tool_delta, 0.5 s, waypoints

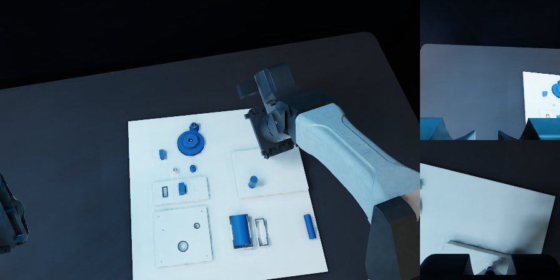R 128 724 306, -12 94 31, 93 0 36, 9. L -287 518 126, -19 63 75, 97 1 23, 31. Camera 769, 0 91 42, 100 0 0

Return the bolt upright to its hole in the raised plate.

R495500501500516500491 L500500500500500500501
